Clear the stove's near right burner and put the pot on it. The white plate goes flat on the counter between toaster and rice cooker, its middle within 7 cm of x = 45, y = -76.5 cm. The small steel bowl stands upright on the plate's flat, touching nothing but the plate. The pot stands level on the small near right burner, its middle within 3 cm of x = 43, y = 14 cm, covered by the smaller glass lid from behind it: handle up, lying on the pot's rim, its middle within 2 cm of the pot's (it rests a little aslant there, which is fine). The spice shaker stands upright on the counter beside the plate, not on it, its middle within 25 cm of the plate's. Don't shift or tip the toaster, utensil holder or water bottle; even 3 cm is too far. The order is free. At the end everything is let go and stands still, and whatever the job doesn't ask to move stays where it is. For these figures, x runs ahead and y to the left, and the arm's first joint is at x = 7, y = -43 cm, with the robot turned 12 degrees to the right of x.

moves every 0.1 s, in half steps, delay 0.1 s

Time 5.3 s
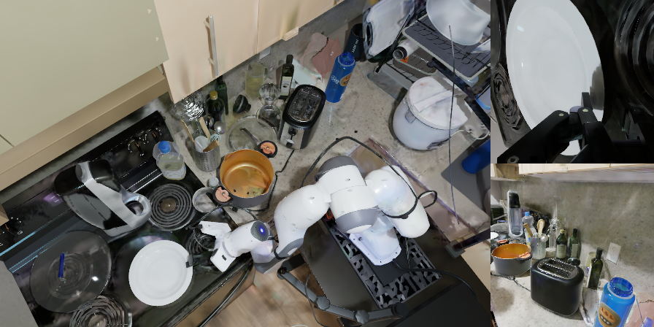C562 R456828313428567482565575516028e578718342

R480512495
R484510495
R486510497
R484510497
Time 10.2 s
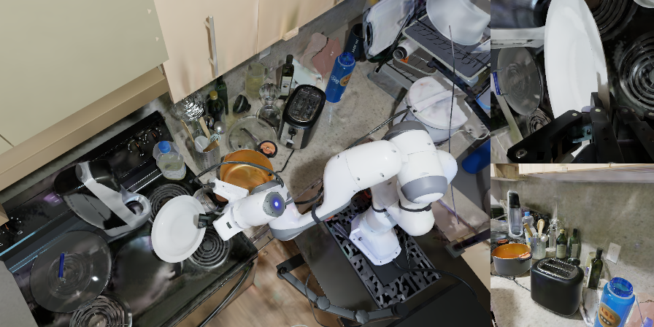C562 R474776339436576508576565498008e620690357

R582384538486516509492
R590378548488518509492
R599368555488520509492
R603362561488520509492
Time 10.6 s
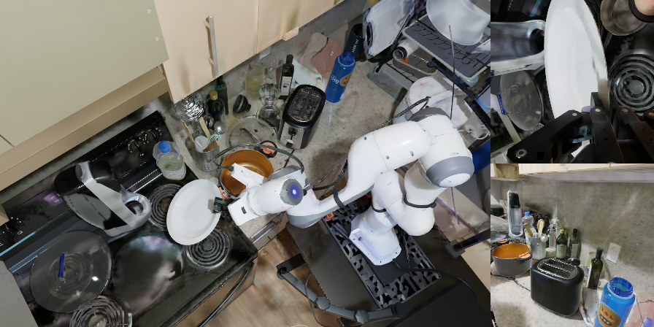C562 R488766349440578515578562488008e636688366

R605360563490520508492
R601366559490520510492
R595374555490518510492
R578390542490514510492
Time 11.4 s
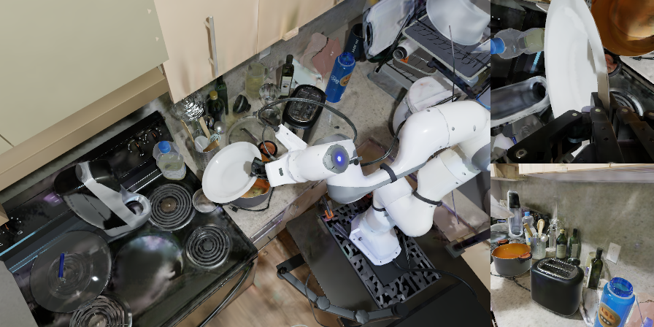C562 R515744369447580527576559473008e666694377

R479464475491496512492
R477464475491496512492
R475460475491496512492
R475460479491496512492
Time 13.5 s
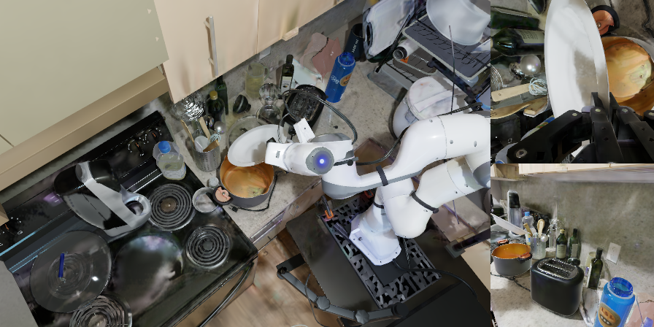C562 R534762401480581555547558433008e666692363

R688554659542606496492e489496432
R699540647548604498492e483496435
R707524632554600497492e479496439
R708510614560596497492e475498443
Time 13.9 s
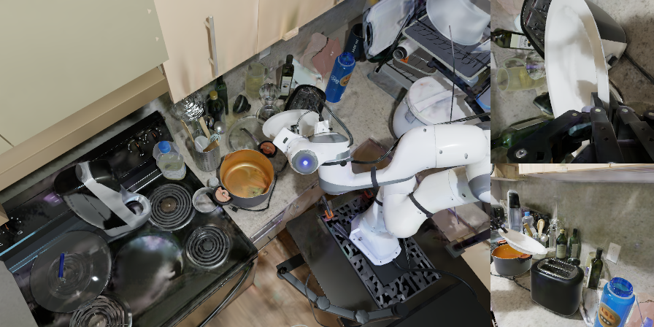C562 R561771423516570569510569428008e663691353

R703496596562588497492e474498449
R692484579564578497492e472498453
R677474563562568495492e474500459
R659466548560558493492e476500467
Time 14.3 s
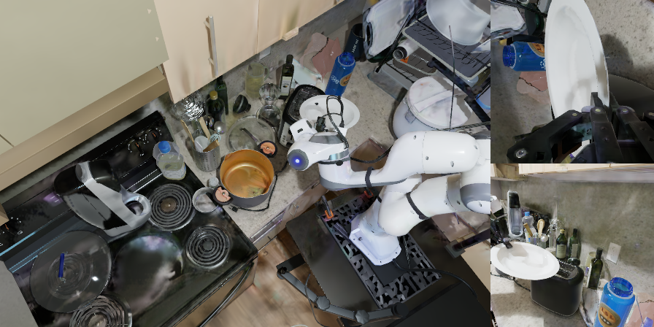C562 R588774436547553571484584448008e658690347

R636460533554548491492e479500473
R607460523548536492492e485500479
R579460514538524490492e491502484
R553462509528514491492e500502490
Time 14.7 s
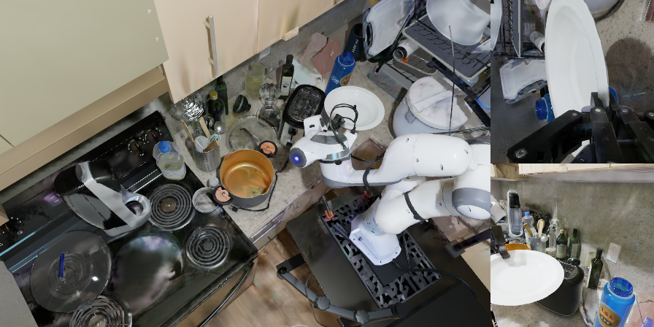C562 R603773440562541568475591467008e655690343

R536464506522508491492
R528466505520506491492
R528466505518504491492
R528466505517504489492
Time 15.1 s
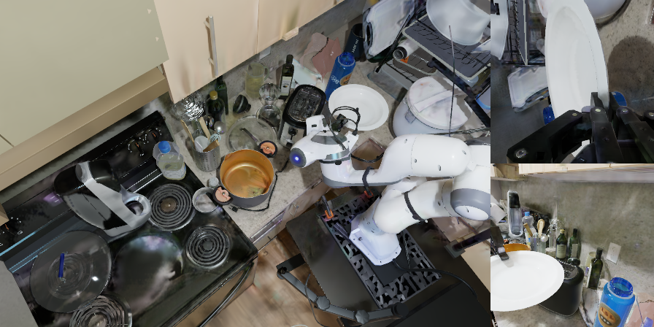C562 R604773441563539567474592470008e654690343

R528466505517504489492
R524472501514504491492
R518482499508502496492
R510490498
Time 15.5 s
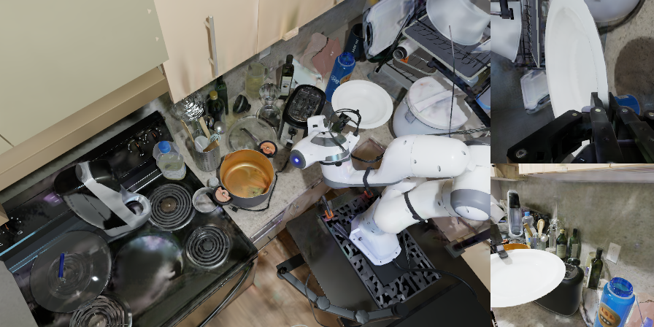C562 R607769441565532568478595476008e654690343

R506494498
R504496498
R502498498
hold
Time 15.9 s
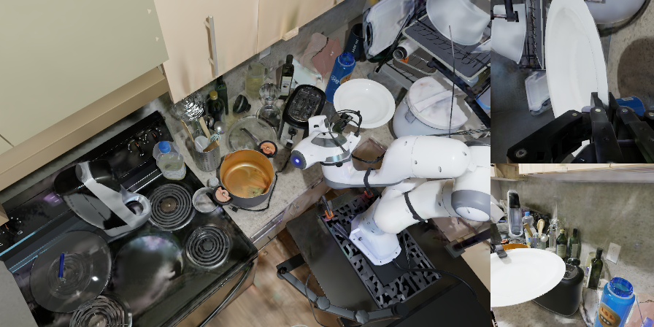C562 R608769441566531569478595478008e655690342

hold
hold
hold
hold
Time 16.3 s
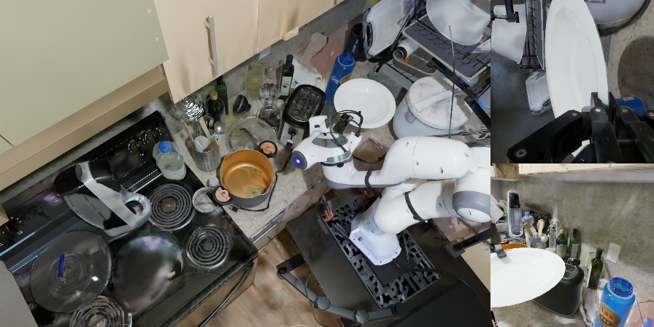C562 R608768441565531569478595478008e655690342

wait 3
R507528512494500502492
R515552523492500506492
R522578535488498509492
R524592543489498513492
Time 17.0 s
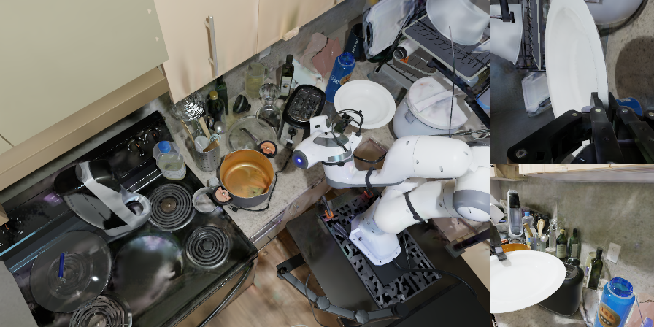C562 R609773443564535568477594474008e655690343

R524598547489500515492
R518574537492502510492
R518574537492502510492
R516578539491502512492
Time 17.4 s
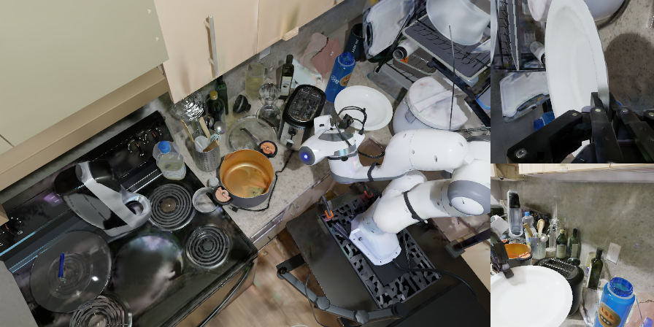C562 R613784448562541567474591469008e653689346

R520588543491500514492
R518572535493502512492
R520576535493502512492
R518580537491502514492
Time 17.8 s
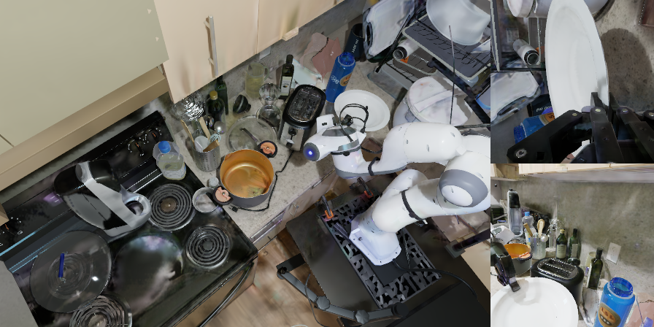C562 R616794453560547565470588464008e650688350

R520584539491502516492
R524590541489504517492
R526596541489504517492
R520578535491504512492
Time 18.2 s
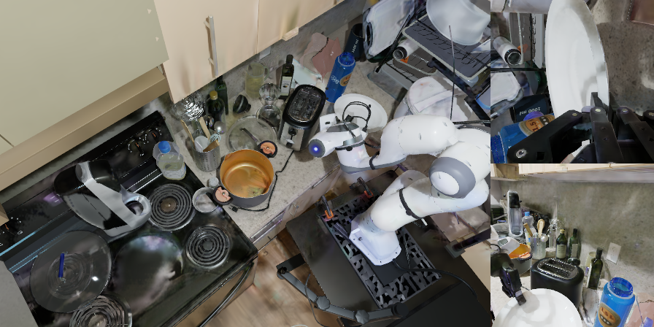C562 R620805458556554563466584458008e646687355

R518576535491506512492
R514576539491506514492
R512576539493504514492
R514574539493504514492
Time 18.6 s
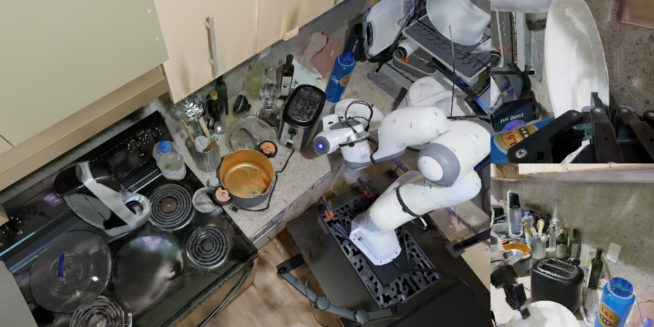C562 R623813461554558561464581454008e642687362

R512572533495506512492
R507570530495506512492
R501572520496506510492
R497574514498506508492
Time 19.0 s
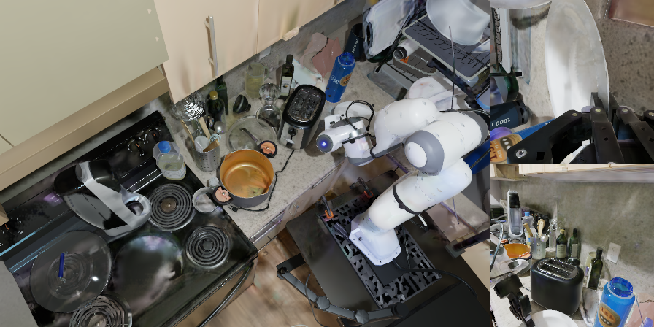C562 R625823464552562559462579452008e636688370

R494576506498506508492
R492572504498506508492
R490566502498506508492
R492550502500506508492
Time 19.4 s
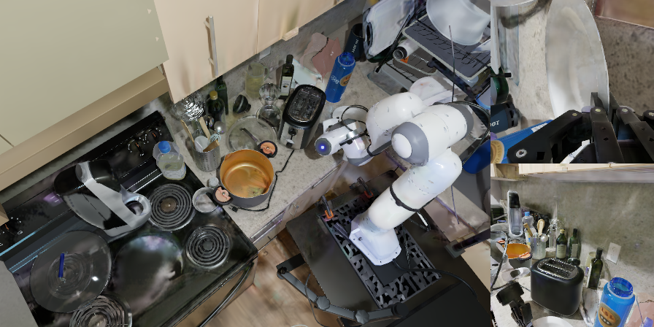C562 R625830465552562560462579452008e630690377

R492552496498508508492
R493558488496508508492
R493562484494508508492
R495566482494506508492
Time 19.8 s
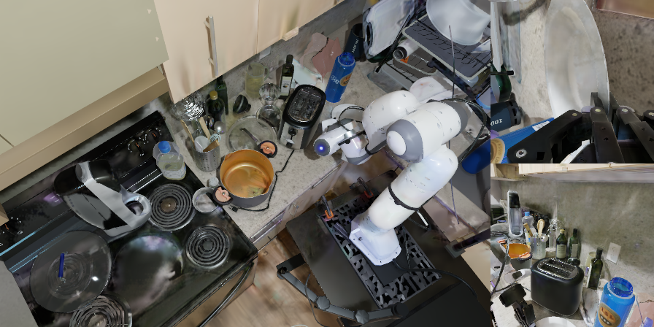C562 R624831467552560561462580454008e628691379

R495564482492506508491
R495566480492506508491
R497566480492508508491
R497564478490508508491
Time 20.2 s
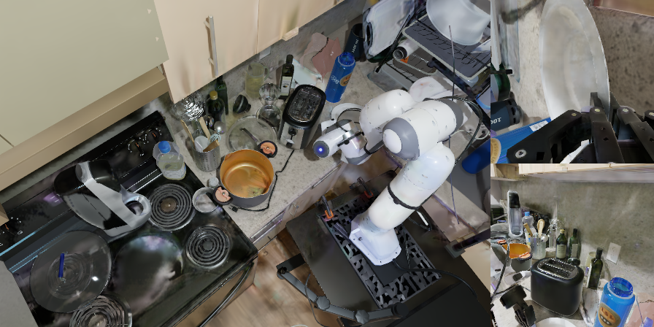C562 R624833467551560562462580454009e626692381

R497560478490508508491
R497556478490508508490
R497554478490508508490
R499552476492508508490
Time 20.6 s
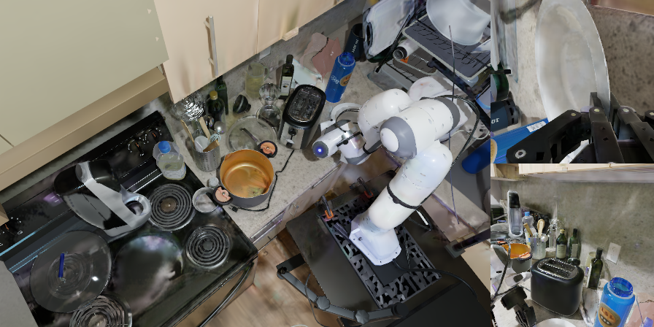C562 R624834468552560562462580454010e625692383

R499552476492508508526
R499552476492508508526
R499550476490508508526
R499538484494506506517
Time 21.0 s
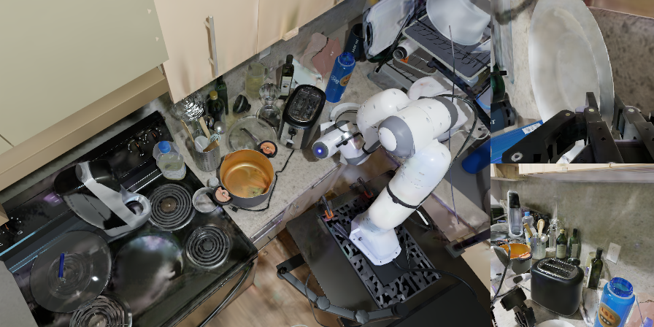C562 R624838465551562560460579452027e624693384

R498518494496506506508
R498504500
R500496502
R502494500
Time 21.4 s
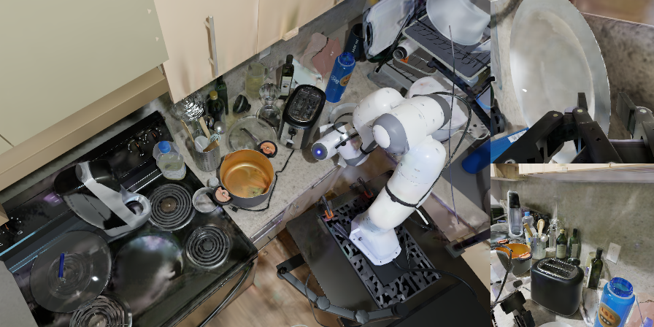C562 R623841465551564558458577452036e622694387

R502494498
R502494496
R500494496
R500494496
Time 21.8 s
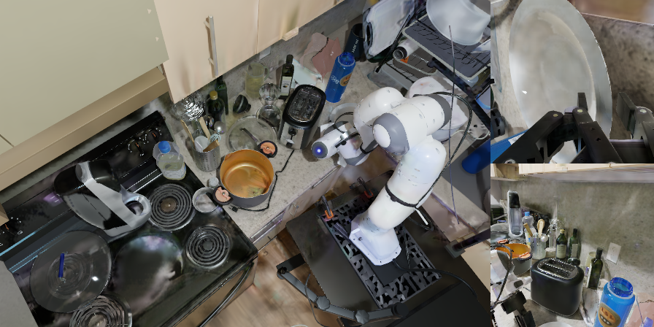C562 R623841465551564557457577453036e622694387

R502494496
R502494496
R504496496
R504496496
R504498496
hold
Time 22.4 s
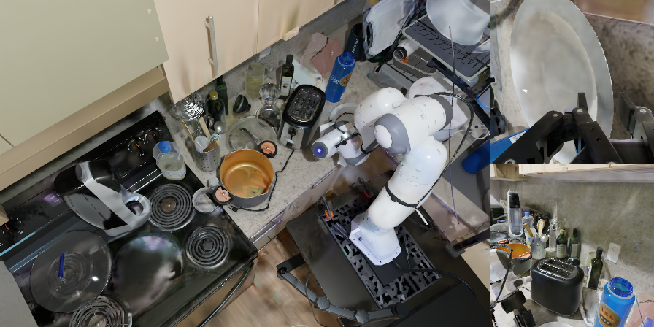C562 R623841465551564557457577452036e623694386

hold
hold
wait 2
R485480483
R468460465
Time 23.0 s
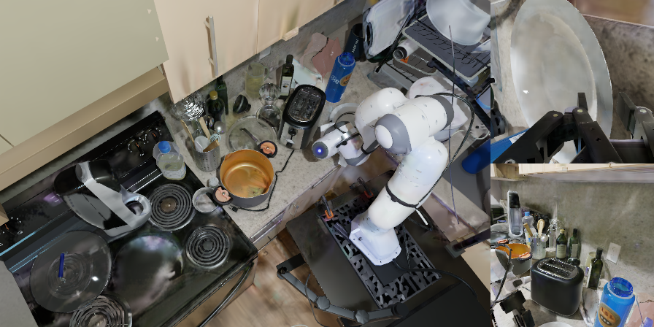C562 R623840464551565557457576452036e624693384

R449422446
R439386435
R441358431506496496500
R447342431508494496500
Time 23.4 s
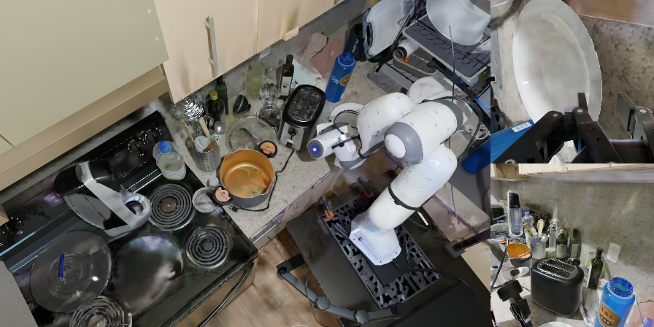C562 R614830457551566555456575451036e630690373

R455338432506496498500
R461340432506496498500
R463346436504496498500
R463354436
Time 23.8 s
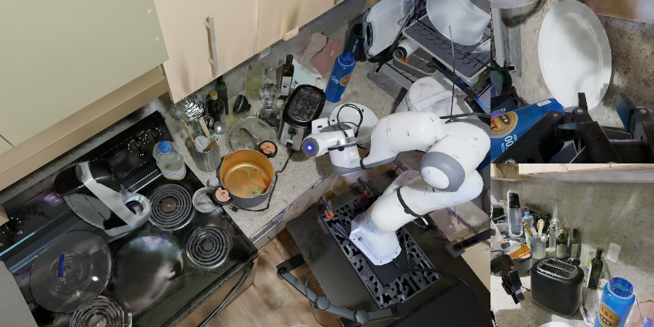C562 R606807448550565557457576451036e645688355

R469376445
R474396453
R483432473
R489462487
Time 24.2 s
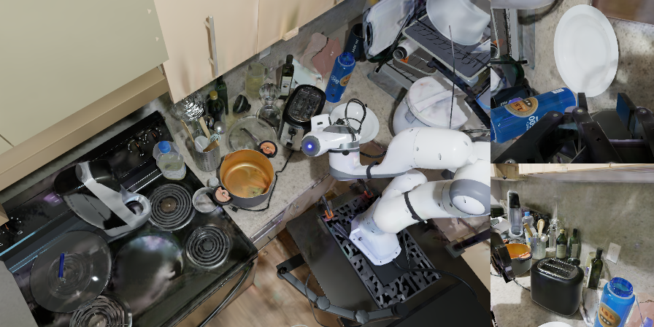C562 R602791441549565558457576451036e657690344

R494482494
R496492498
R496494498
R492496498
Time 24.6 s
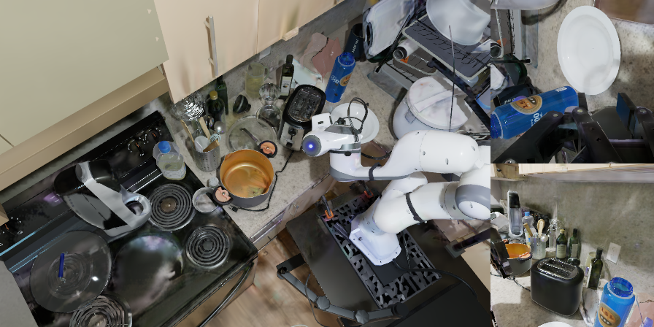C562 R602789440549565558457576451036e659691343

R492498500
R494500502
R496502502
hold
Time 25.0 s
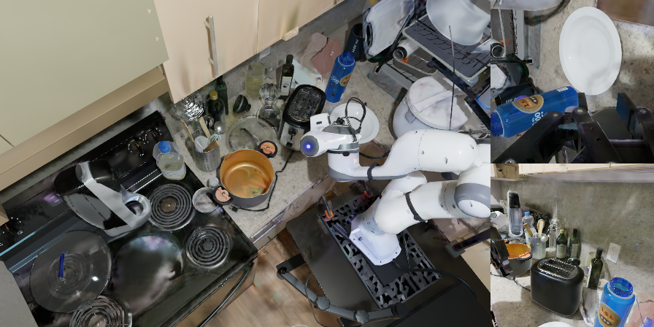C562 R601788440550564558459577451036e658691344

hold
hold
hold
hold
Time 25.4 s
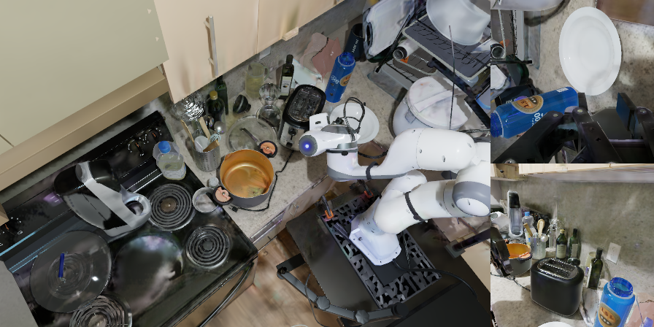C562 R601789440551564558458577451036e657690345

hold
R496496500e502500500
R478492503500498502500e492498506
R452484506500496504500e479492519
R418478508498496506500e460488532
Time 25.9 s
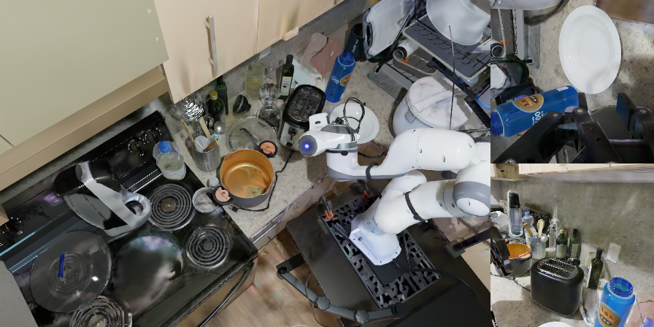C562 R599788440549564559458577452036e656690346

R382474510496494506500e434482547
R350474507494494508500e411480560
R320478503494494508500e387482572
R293484494492492508500e368486577
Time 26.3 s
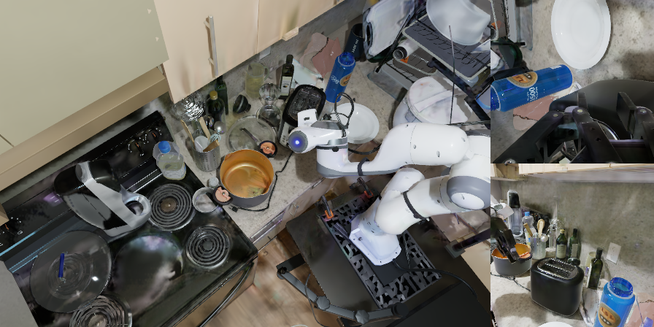C562 R580783440542568560455573449036e649688351

R271492481488492511500e350496577
R254502464487492511500e333508576
R241514446485492511500e323520571
R234526427483492511500e317536563
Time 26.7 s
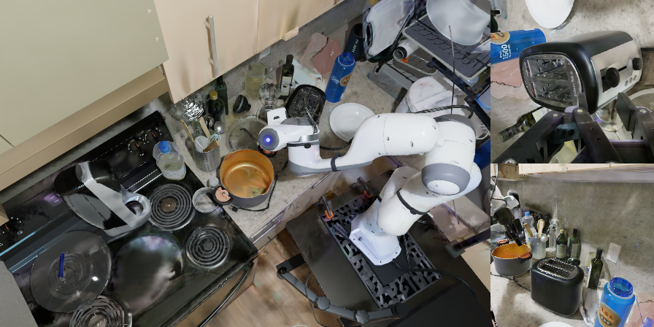C562 R546781433533575558453566441036e631688360

R233538407479490511500e312552551
R311532435484494507500e362544537
R318538425482496507500e363556527
R315544407480496509500e365566519
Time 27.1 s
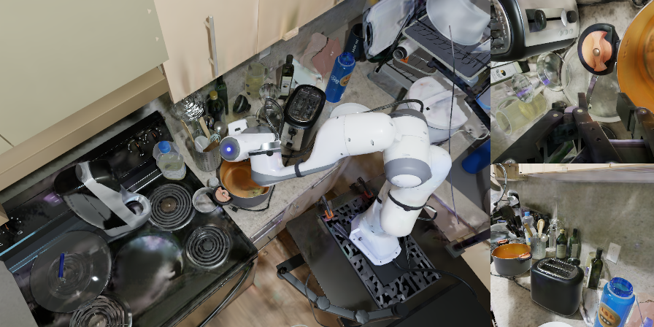C562 R513787419525582552453557433036e608694365

R298550376477494511500e356582509
R297560352474492509500e352596499
R310570345474492509500e355606491
R331574350474494507500e367612484
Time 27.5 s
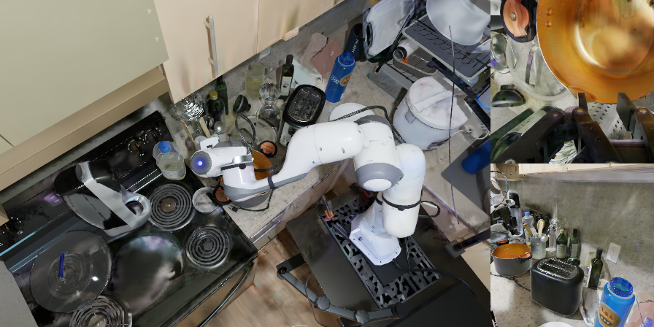C562 R489794399519588543453547425036e593702365

R351572361474496505500e383612482
R374564374476498505500e399610481
R395554391478498505500e417600480
R414542412482498505500e435588481
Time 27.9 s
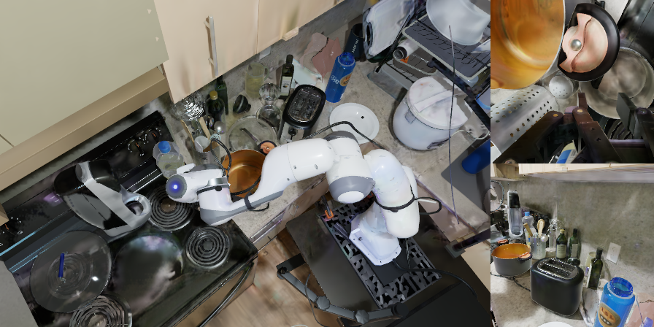C562 R470806374515594532455535418036e577716362

R433528437486500505500e451570486
R450514462490500504500e466552492
R467500488494502502500e480532499
R478492503
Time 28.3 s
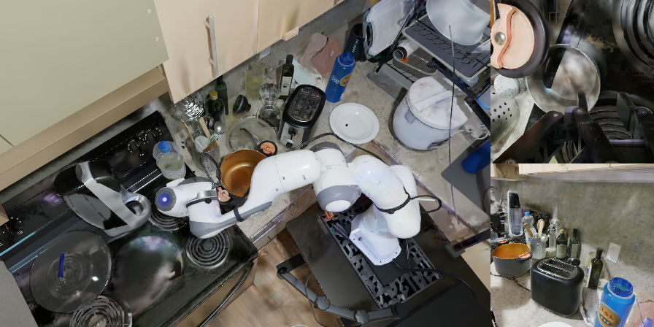C562 R461813362514596525456529415036e570726359

R484486509
R487486511
R488486509
R490490508
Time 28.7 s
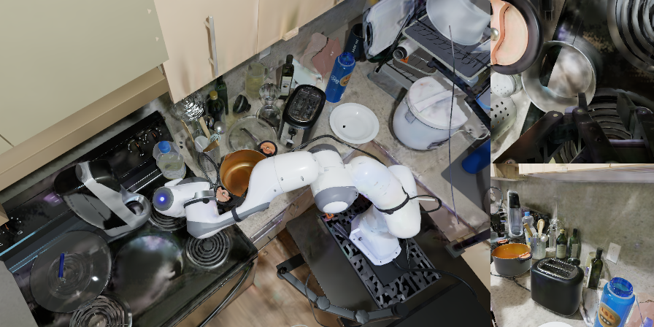C562 R460812362514596525455528415036e569727359

R494496506
R496500506
R500502504
hold
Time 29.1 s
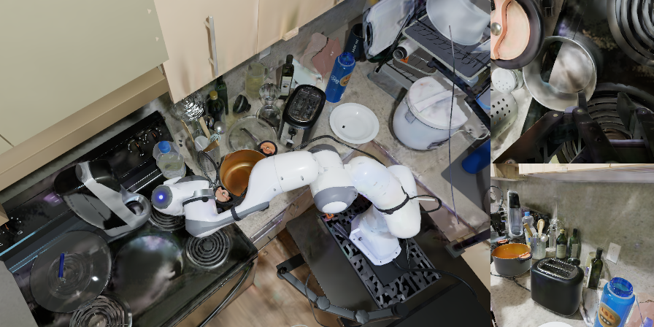C562 R459812363513596525454528416036e569728359

hold
hold
hold
hold
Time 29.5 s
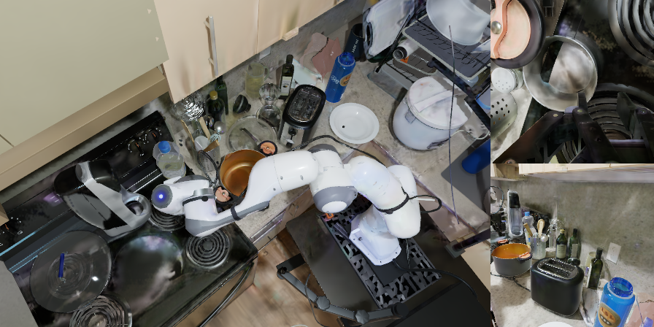C562 R459812363514596524455528415036e568728359

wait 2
R510526504500492500500
R518548505500486500500
R516550505500486502500
R518552509502488504500
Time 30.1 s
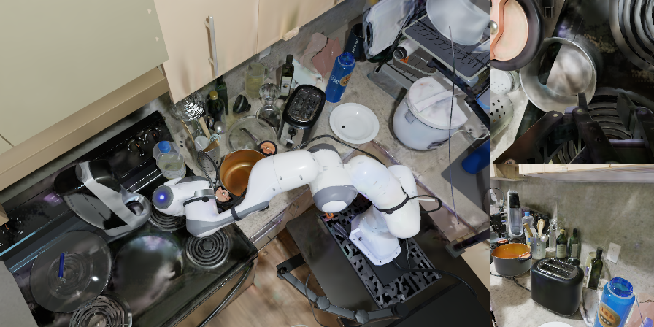C562 R460817363514596524459527413036e568728360

R517546511502490504500
R517540513504490504500
R515526513504492504500
R513520513504494504500
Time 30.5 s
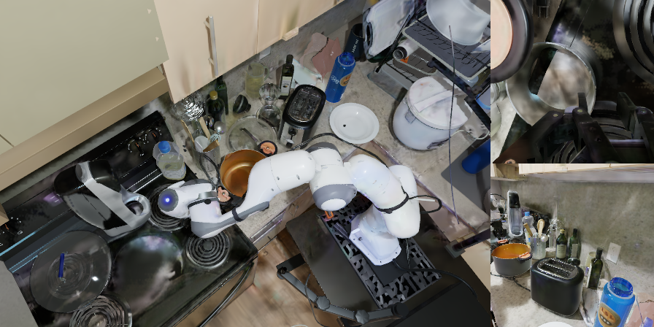C562 R462824363514596523461527412036e569728361

R511514513504496506500
R509514514506496506500
R509514514506496506500
R507510512506496506500
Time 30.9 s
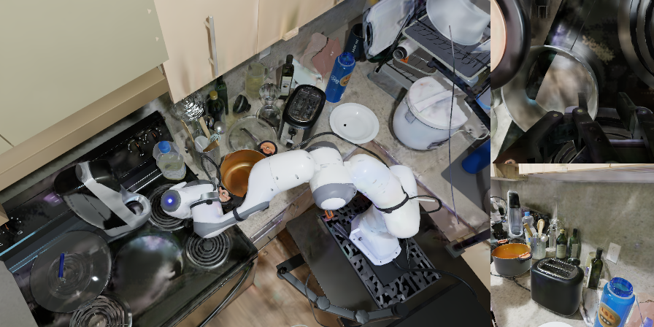C562 R463827364513596523462527411036e569728362

R507510512504498506500
R507512514504498506500
R505510514504498504500
R505506512506498504500
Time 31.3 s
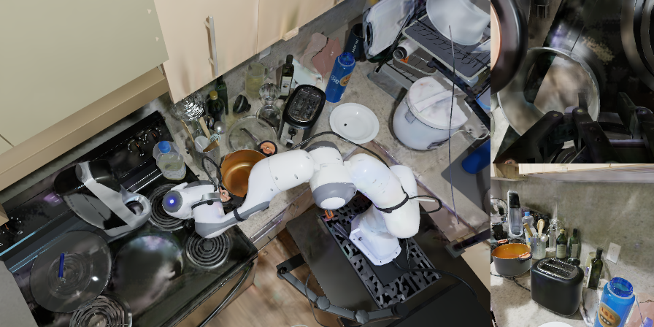C562 R463830365513596523462526411036e569728362

R502502510506498506500
R500500508506498506500
R500500508504498506500
R502500508504498506464
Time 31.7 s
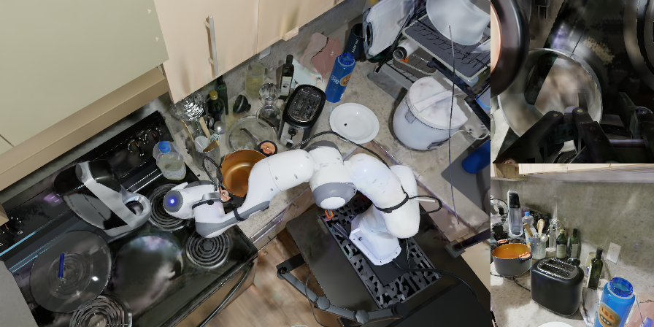C562 R463830365513596523463527411036e569728362

R504498508504500504464
R506496506504500502467
R504494504502502502477
R502496502502502502487
